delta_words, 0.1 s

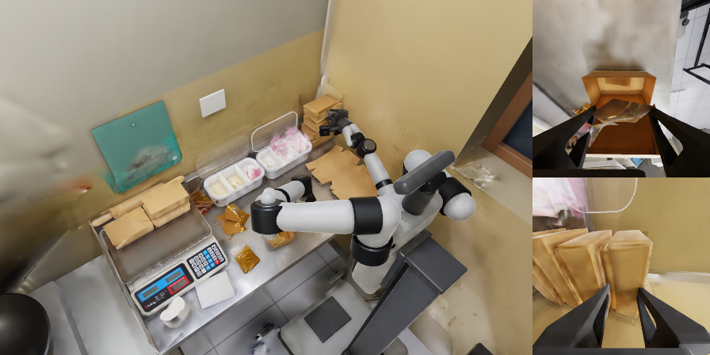R 276 1060 1204, -49 18 85, -8 -98 16, 39. L 66 1139 728, -13 99 -5, 34 -1 -94, 79. Camera 1251, 0 78 63, 100 -1 0

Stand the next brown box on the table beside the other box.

R tipaway 0 close 3 L left 7 down 25 near 2 tipnear 1 cw 1 tipleft 4 close 3
